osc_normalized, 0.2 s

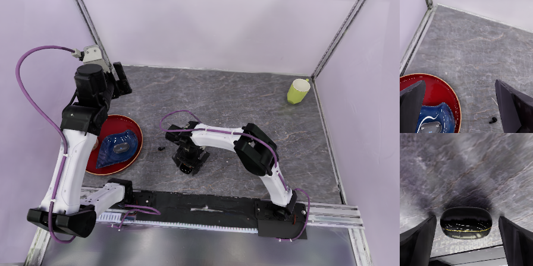R 154 79 13, 0 1 -100, -48 -88 -1, 72. L 304 326 359, 92 23 -32, 27 -96 10, 78. Camera -191 6 919, 50 3 -87, 7 -100 1

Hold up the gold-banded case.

[-0.002, 0.005, 0.005, 0.002, -0.004, 0.001, -0.73, 0.000, 0.000, 0.000, 0.000, 0.000, 0.000, -0.87]
